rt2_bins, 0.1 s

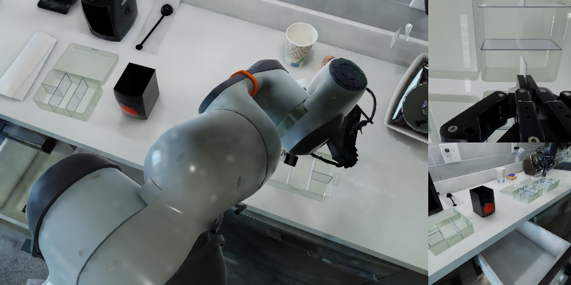R 420 -289 106, 6 12 -99, -97 24 -2, 1. Camera -1 -151 962, 45 4 -89, 9 -100 0

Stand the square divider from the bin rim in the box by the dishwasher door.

0 128 127 128 128 128 128 254
